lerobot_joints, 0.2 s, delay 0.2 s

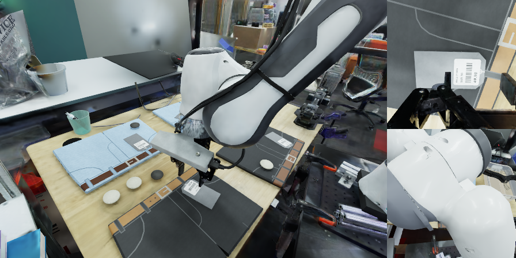R joints 58 31 -26 -122 28 149 97, 488 289 65, 0 2 -100, 100 4 0, 64. Camera 308 608 481, 42 -71 -56, -83 -55 7
{"j1.pos": 58.0, "j2.pos": 30.8, "j3.pos": -26.3, "j4.pos": -122.5, "j5.pos": 27.6, "j6.pos": 149.2, "j7.pos": 96.8, "grip.pos": 72}

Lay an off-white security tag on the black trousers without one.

{"j1.pos": 55.8, "j2.pos": 37.4, "j3.pos": -27.9, "j4.pos": -107.1, "j5.pos": 25.5, "j6.pos": 139.2, "j7.pos": 99.3, "grip.pos": 72}
